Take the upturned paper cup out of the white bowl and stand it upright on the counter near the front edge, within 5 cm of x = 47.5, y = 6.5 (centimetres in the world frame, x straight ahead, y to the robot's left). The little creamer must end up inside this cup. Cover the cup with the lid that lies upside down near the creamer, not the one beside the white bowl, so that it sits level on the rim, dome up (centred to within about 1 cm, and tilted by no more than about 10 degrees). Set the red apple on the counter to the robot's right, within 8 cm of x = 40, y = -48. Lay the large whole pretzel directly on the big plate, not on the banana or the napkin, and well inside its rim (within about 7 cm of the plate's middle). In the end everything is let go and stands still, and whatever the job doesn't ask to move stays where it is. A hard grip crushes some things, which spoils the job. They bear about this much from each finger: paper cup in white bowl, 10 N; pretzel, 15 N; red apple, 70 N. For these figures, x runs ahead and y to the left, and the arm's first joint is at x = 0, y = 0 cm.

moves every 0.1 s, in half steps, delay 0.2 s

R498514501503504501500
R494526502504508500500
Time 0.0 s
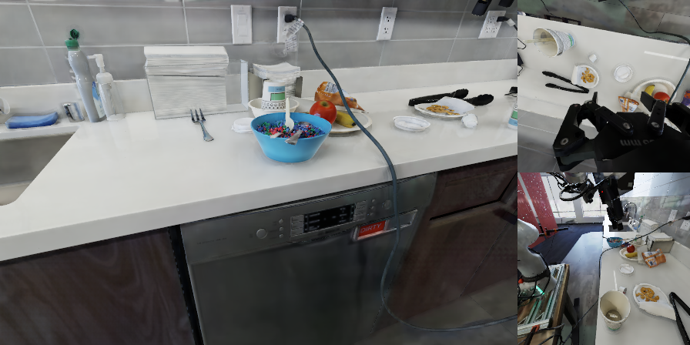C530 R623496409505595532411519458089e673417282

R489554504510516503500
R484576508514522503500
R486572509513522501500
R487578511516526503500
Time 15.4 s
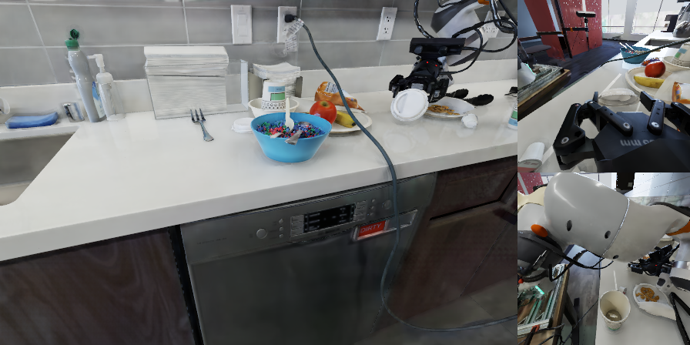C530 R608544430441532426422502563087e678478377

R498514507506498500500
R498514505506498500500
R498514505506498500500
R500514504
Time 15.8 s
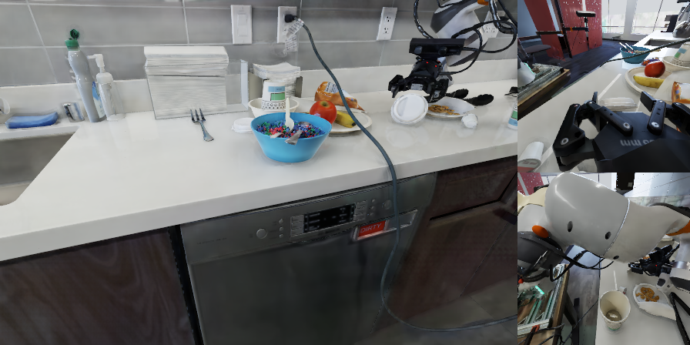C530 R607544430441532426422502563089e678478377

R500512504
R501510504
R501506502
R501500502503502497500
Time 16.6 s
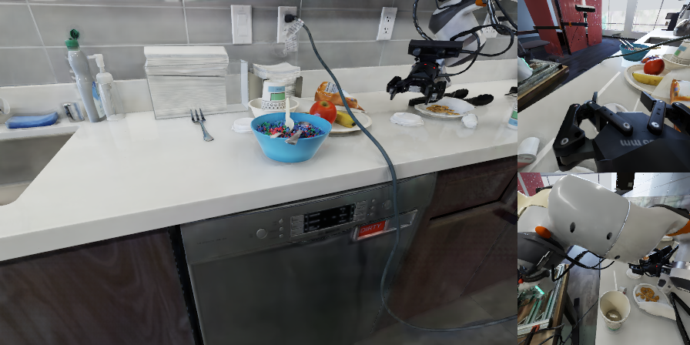C530 R607547432441536428422500563089e677477376

R509480490532498471500
R512486485536498465500
R516492479537498463500
R520498473539498462500
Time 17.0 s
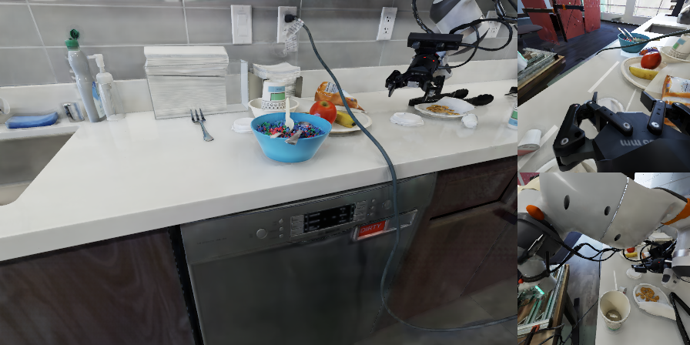C530 R607545436445552435423498564089e676469374

R523504470539498460500
R527506469540498459500
R529508468540498459500
R528508466540500459500
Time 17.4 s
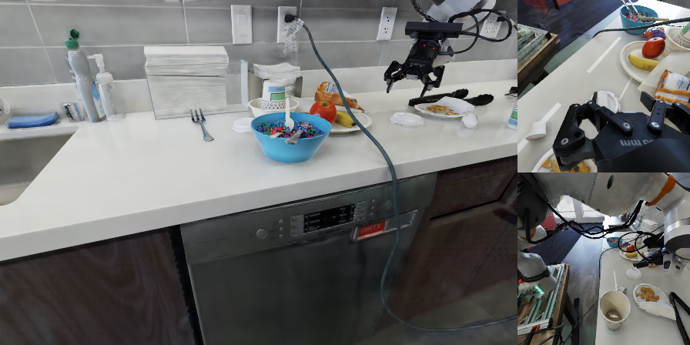C530 R606545438455573448422497563089e673454367

R530508466538502458500
R530508466538504458500
R531508467538504458500
R531510467540506458500
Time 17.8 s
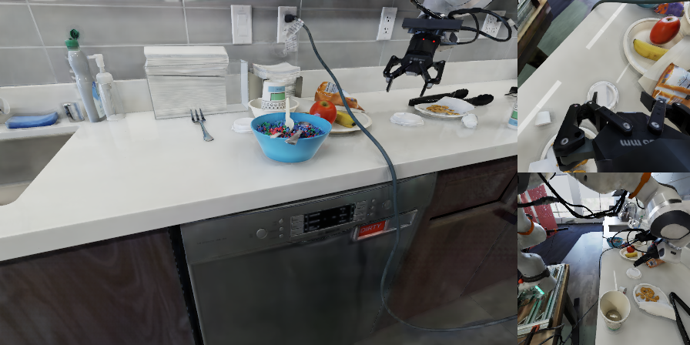C530 R607545440470589466421496561089e669442358

R531510467540506459500
R531510467537506463500
R532508465534506466500
R532508467526508471500
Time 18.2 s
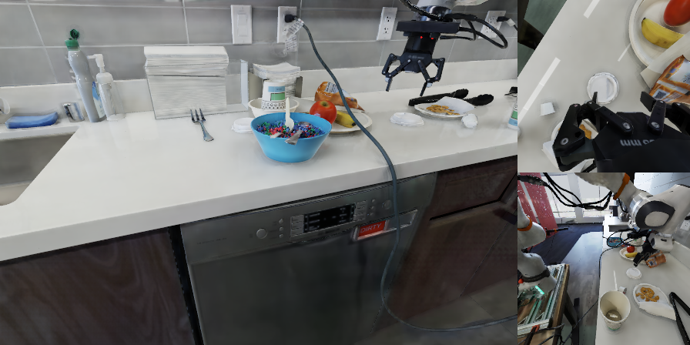C530 R608546441487598487420497560089e663434350

R531508467520508478500
R527508469510508486500
R525510469505508492500
R524510472502506495500
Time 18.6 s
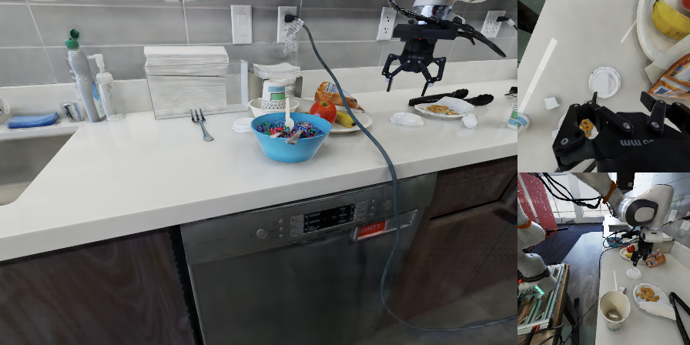C530 R609546440497600499420498560089e660430344

R522512473500506496500
R519512472499506496500
R516510473499506496500
R509506479
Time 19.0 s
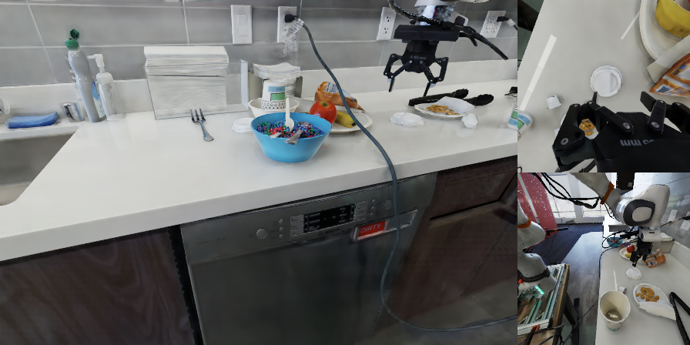C530 R611546439499600500421499561089e660428343

R506502487
R502500495
hold
R500502504
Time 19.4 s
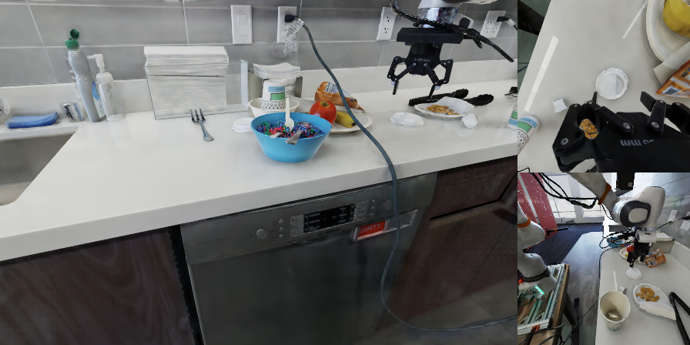C530 R612547436500600500422500563089e660427341

R500502504
R498502505
R498502505
R497502503
R497502503
R497502503
R497502503
R489494500503494501500
R481486494504490500500
R463466482513480500500
R448446468518470498500
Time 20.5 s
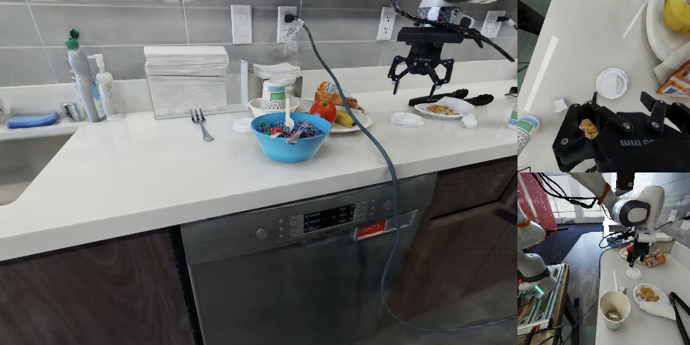C530 R611546437500600501422499562089e659427340

R435424451525460497500
R430410438528456494500
R431404429530454493500
R433404429531452493500
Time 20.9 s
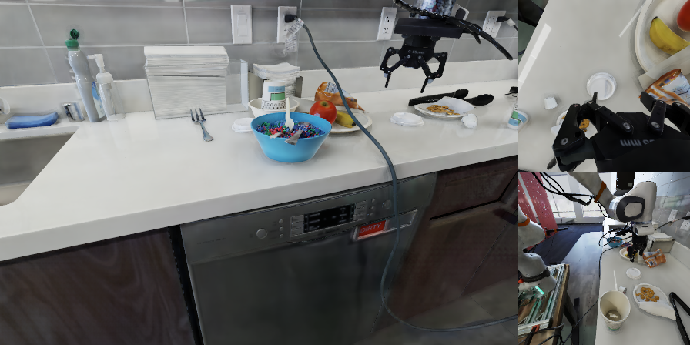C530 R600538434498599511413492549089e657424333

R436410430531452493500
R435416432532452495500
R435432439530456495500
R433446446526460495500
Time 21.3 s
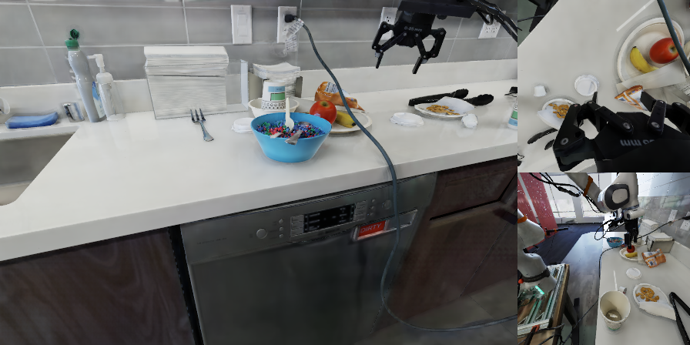C530 R587524426495596527404488525089e654419320

R443462455521466494500
R437472463521466494500
R433480467522466496500
R429484471520468497500
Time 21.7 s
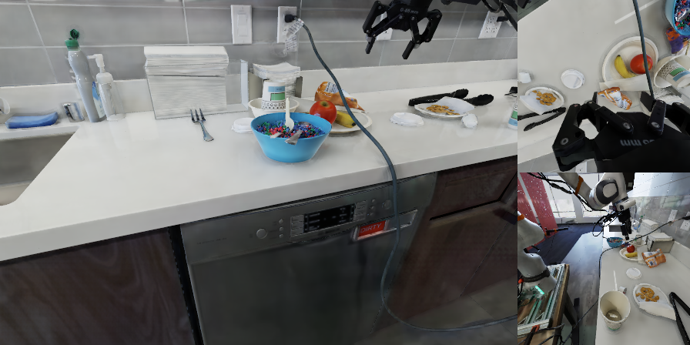C530 R577517420491593536401487508089e653417311

R425484470519468495500
R419484470520468497500
R418486473518470498500
R412488475518470498500
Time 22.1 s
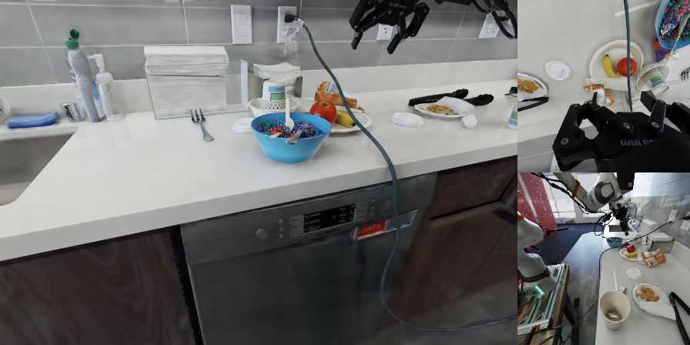C530 R564513416485588546401489487089e652417310

R407490479519470499500
R406488483517472500500
R401496498515474501500
R399502514513474500500
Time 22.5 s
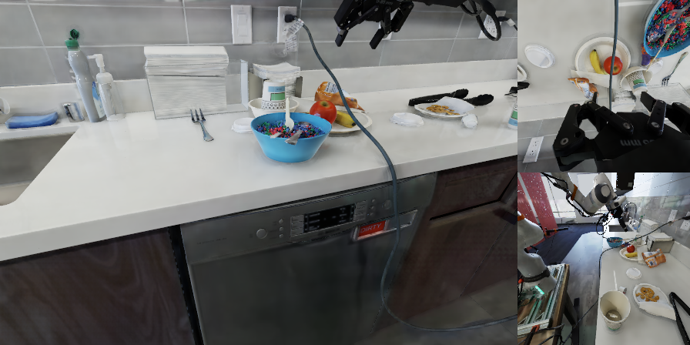C530 R551511412478582552405493471089e650418312

R406508522511478500500
R407518537507480502500
R410526550505484502500
R411532560505486502500
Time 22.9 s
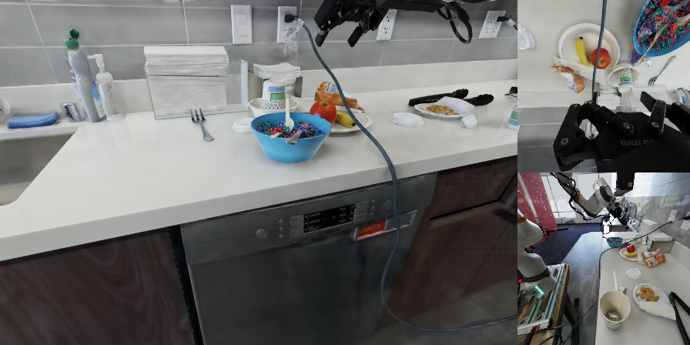C530 R541511412473579556408497460089e649419319

R431528551503490501500
R437526549504492499500
R442520545504494499500
R447516541506496498500
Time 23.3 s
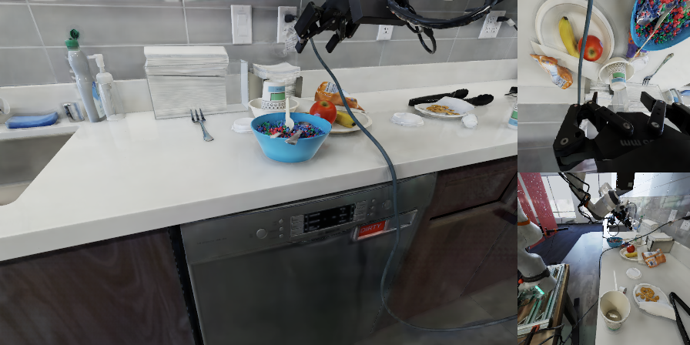C530 R530516419467577555412497452089e645425332

R453514539506498498500
R460512536
R469508531503500497500
R474506527
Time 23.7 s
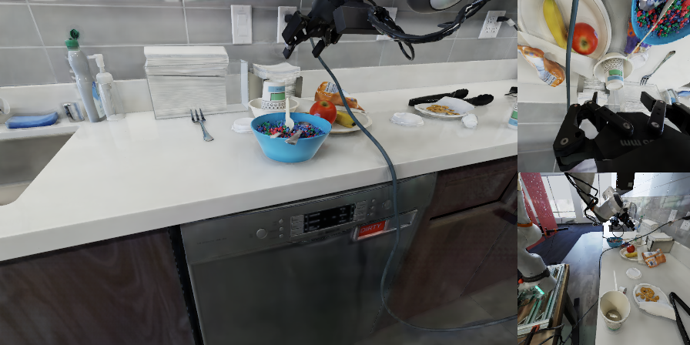C530 R524518423465575555414497449089e642430339

R477504525505500496500
R479504525505498496500
R481504524505498496500
R480504522505500496500
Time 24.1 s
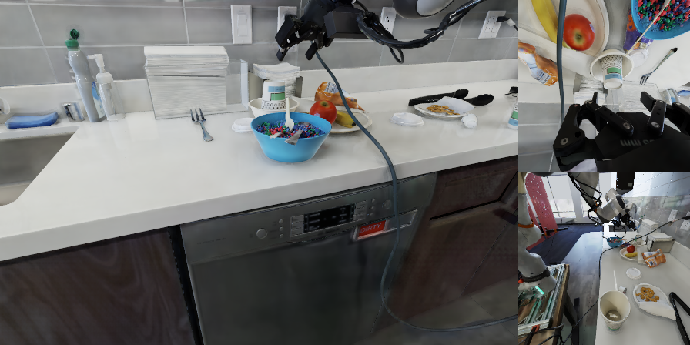C530 R521519425464575555414497448089e641432342

R484502519505500496500
R487500516505500496500
R492498514504500494500
R494498513502502495500
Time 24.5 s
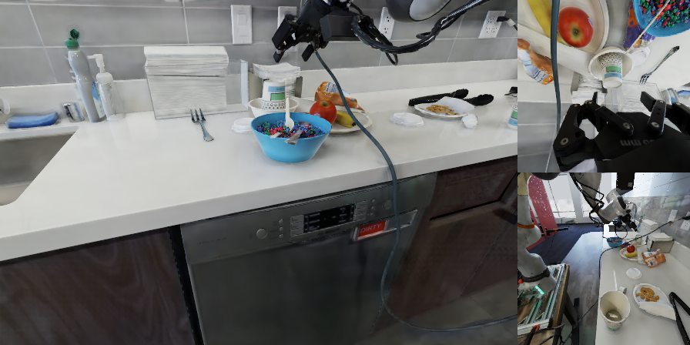C530 R519520427463575556415497447089e640434343

R496498512502502495500
R497498510502502495500
R496498508
R498500505
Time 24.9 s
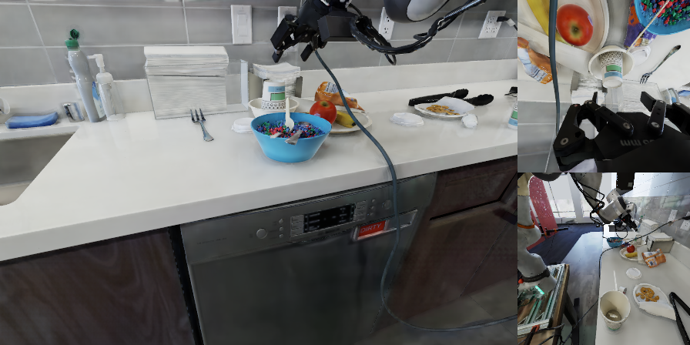C530 R519520427464574556415498448089e639434344

hold
hold
hold
hold
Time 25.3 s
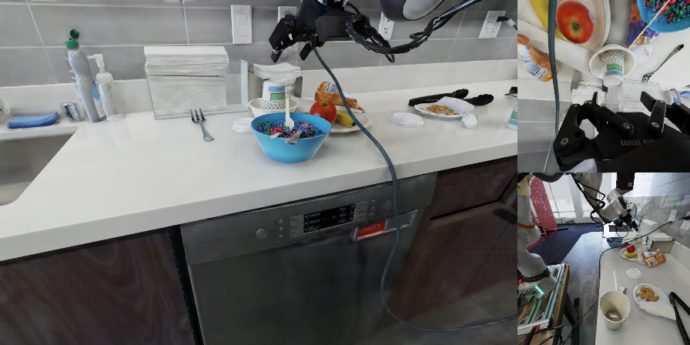C530 R518520428465574557415500448089e638435344

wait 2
R499506503
R496512506
R487528517
R481542528497500503500
R472556540
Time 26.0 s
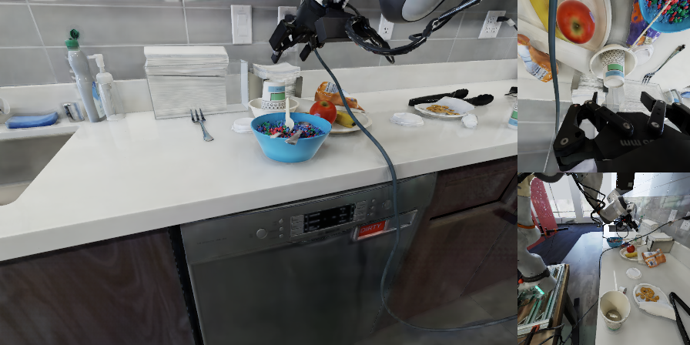C530 R518521429466575557414500448089e637436345

R469560543
R468552540500498504500
R468542535500496506500
R469532533502496506500
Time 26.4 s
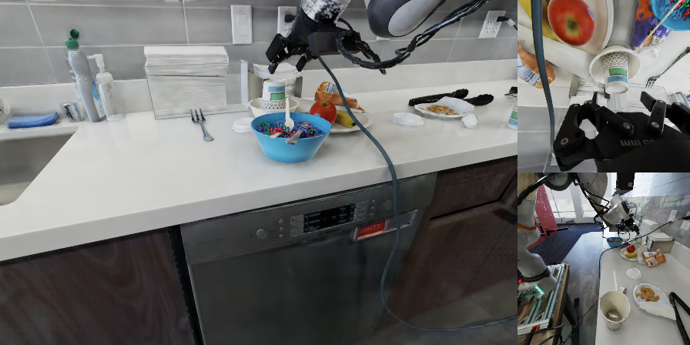C530 R516530434466576555414499449089e634441349

R472522529502496506500
R475516524502496506500
R479508518502496506500
R482506515502496506500
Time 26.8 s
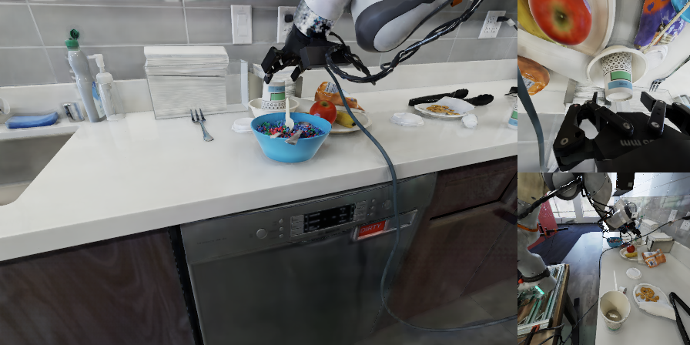C530 R513535437466577554414498449089e632447353

R484506514504496505500
R484506514504496505500
R484506514504496505500
R485504512504496505500
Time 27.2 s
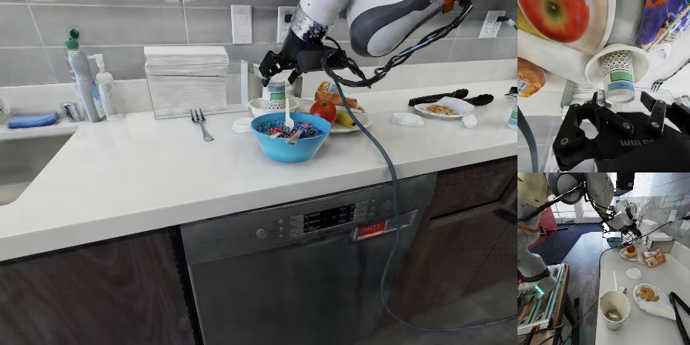C530 R512537439466577554414498449089e631449355

R485504512504496505500
R489500510502498506478
R490498508502498506478
R492494507504496505481
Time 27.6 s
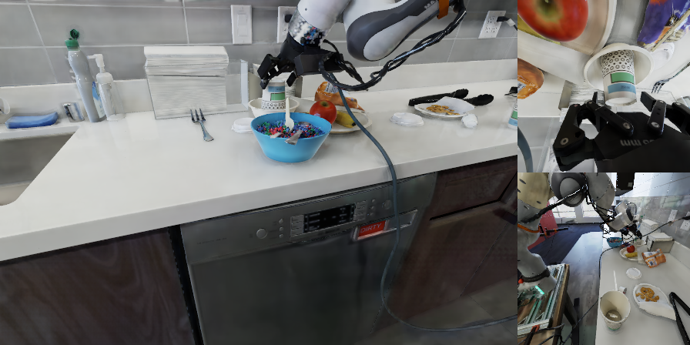C530 R511539440466577554414498449087e630451355

R491494505504496505490
R491492505504496505500
R492494503504496505500
R492494503
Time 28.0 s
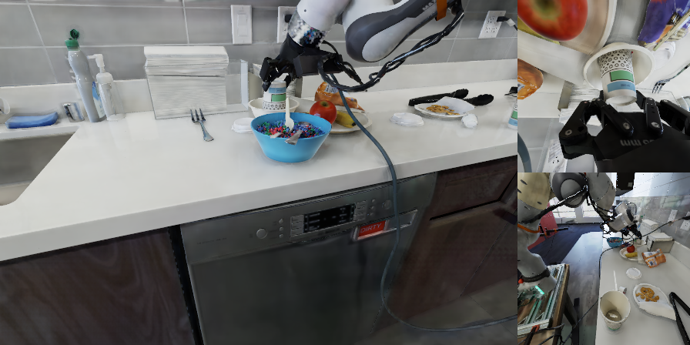C530 R511539440466576555414498449066e629451356

R496498501
hold
hold
hold
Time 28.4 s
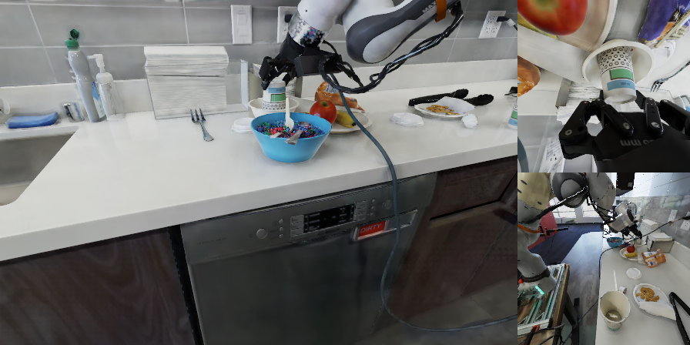C530 R510538441464575555415498447066e629452356

hold
hold
hold
hold
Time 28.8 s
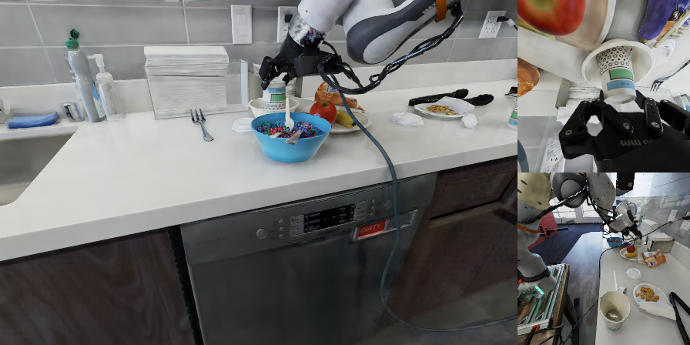C530 R510538441463575555415497448066e629452356

R500502500
R502506499
R502512499
R502516499
R501516497
R501516497
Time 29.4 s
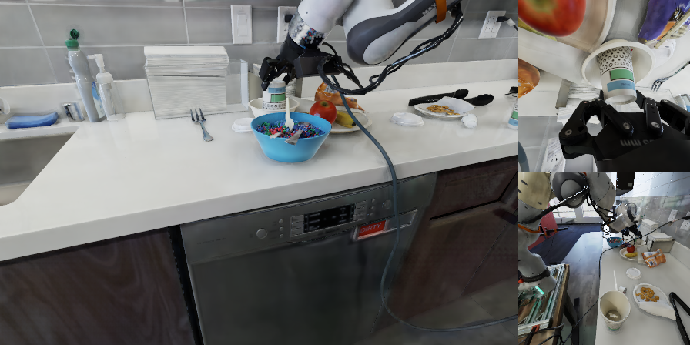C530 R510539441463575555415497448066e629452356

R501516497
R501514497
R501516497
R501518497
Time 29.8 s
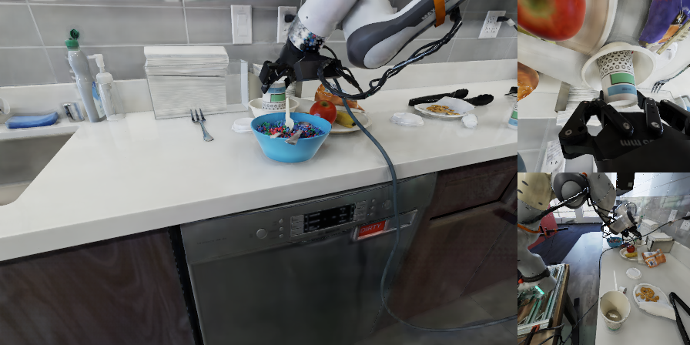C530 R510541441463575555415497448066e629453356

R503518497
R503518497
R503518497
R503518497
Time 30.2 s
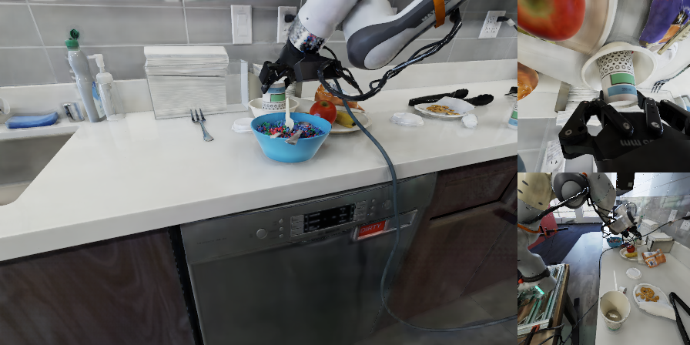C530 R510541441463574556415497447066e629453356

R503516497
R503516497
R503516497
R503516497
R503514497
R503514497
R503514497
R503514497
R503512497
R503512497
R503512497
R501512497
R501512497
R501512497
R501512497
R501512497
R501512497
R503500497
R502488495
R504458492
R507426491
R508396488
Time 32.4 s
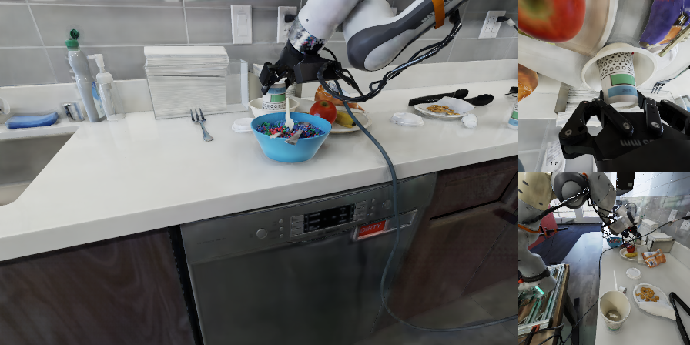C530 R510541441463574556415497448066e629452356

R512372487
R519382489
R525402487500500494500
R528436483499500492500
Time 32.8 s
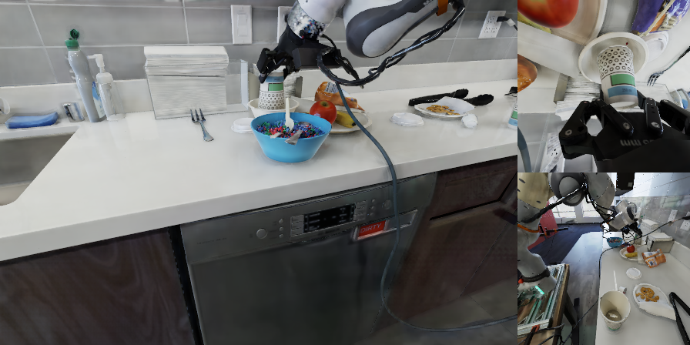C530 R508530441461574555415494448066e630449355

R528462483497500492500
R526476484497500492500
R525478487497500492500
R523476487499500492500
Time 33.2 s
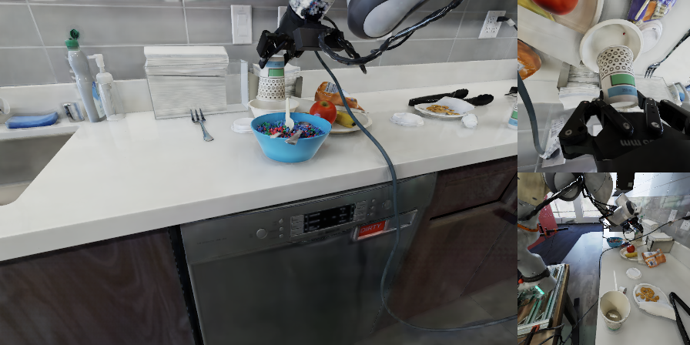C530 R509525440461574555415494448066e631446353

R523474487499500492500
R519474489500500494500
R516480490
R511490494
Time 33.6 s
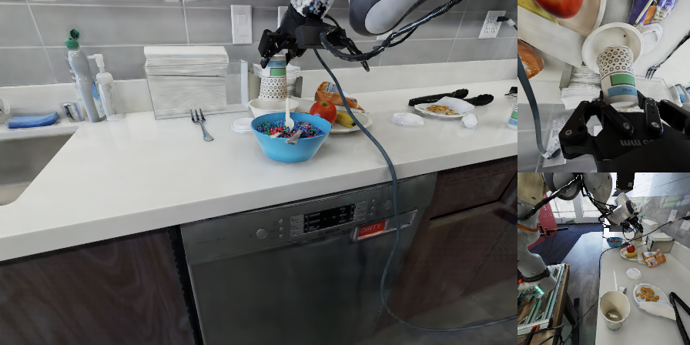C530 R510523440463575555415496448066e632445352

R506500498
R500504500
R497506503
R495502504
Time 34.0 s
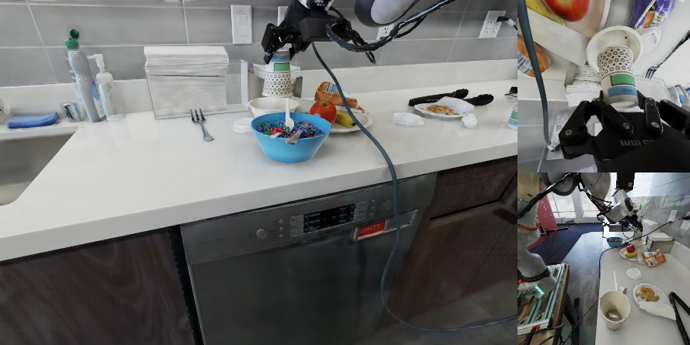C530 R512521438464575555414497448066e634443351

R495500504
R493500505
R493500505
R493500505
R493500505
R493500505
R498496501499496498500
R502490495500494494500
R515480484498486484500
R529468474497482475500
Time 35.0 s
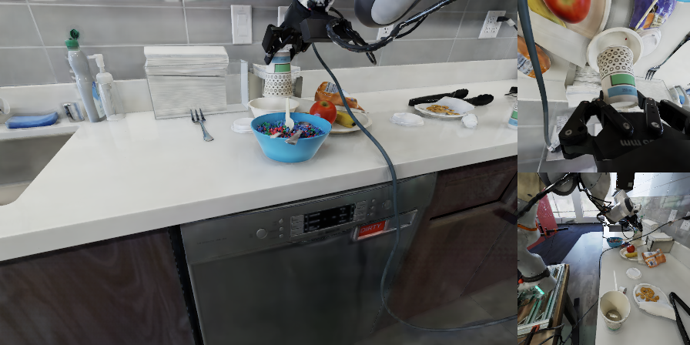C530 R512521438464576554415498447066e634442351

R542454463496478465500
R554444457496474461500
R560440448497472456500
R565440446496470455500
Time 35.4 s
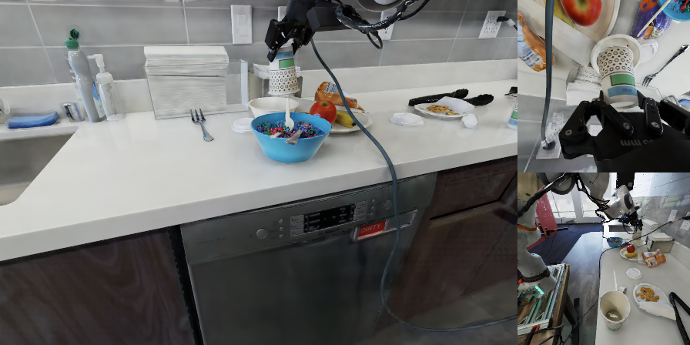C530 R515517435469582548422507438066e636440349

R567444443496470455500
R567446445496470455500
R568446447496470455500
R567446452496470455500
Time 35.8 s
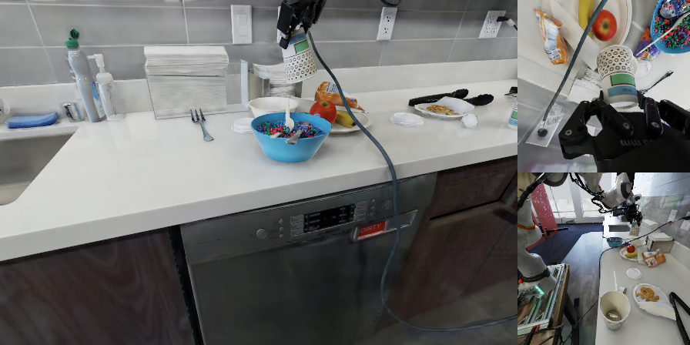C530 R523508427481589541436520426066e639435345

R564442455496470455500
R563442457497470456500
R566452461497472456500
R570462464497472456500
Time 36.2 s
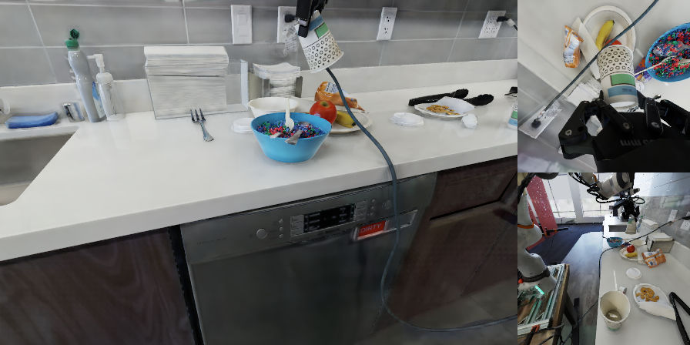C530 R530502420494593537452530417066e640431340

R577486467497472456500
R583504471497472456500
R589522476497472456500
R596532477497472456500
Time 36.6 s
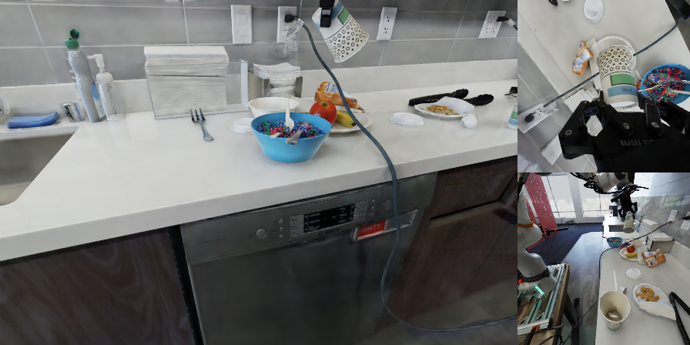C530 R540498415508594534473535410066e640429337

R578524486501480468500
R584524490503480467500
R593524491503478463500
R580516496506482470500
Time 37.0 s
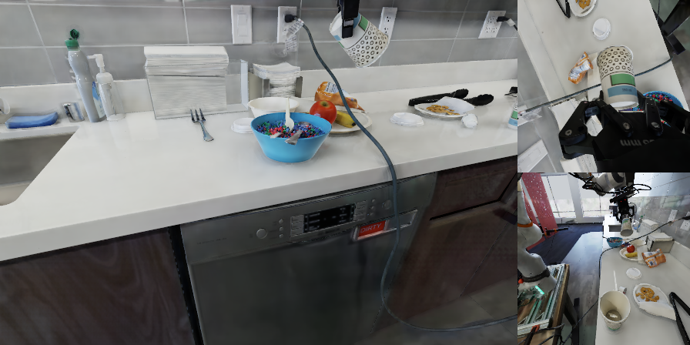C530 R550504411521593531494533406066e641428335

R586518496507480467500
R595520497508478463500
R581512500508482469500
R585516499509480467500
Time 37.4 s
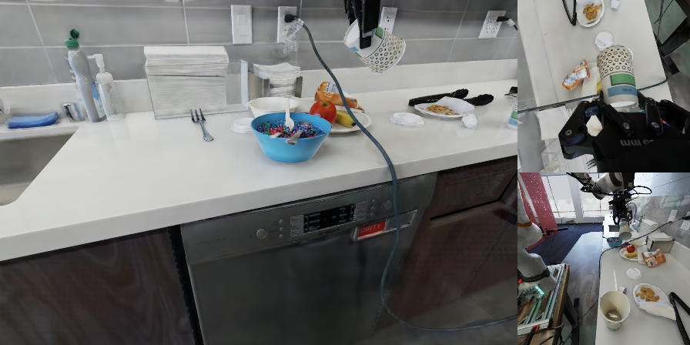C530 R560509408531590531510530405066e643426333

R593520498508476463500
R579514501508482469500
R580524498508482469500
R581530496507480467500
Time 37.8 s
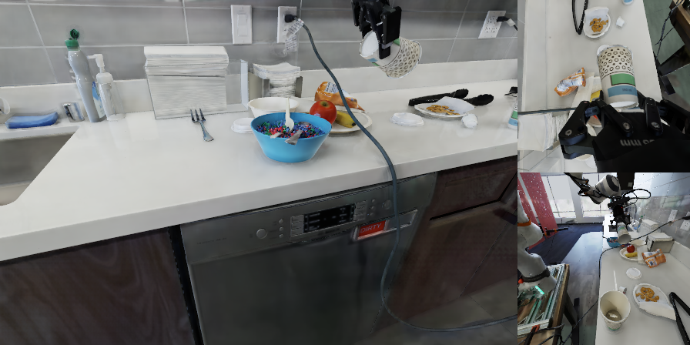C530 R569514406540585533524525406066e644425331

R575530496508480469500
R574540494508480469500
R574546492509480471500
R571552491509480471500
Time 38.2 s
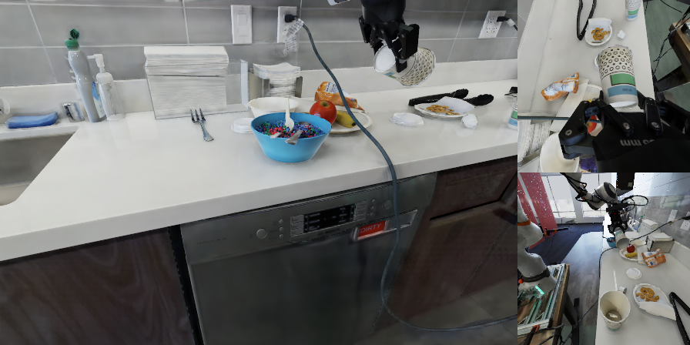C530 R576520404547580536534520408066e644424329

R569558490507478472500
R564562489507478472500
R560568489506476475500
R539550496506482483500
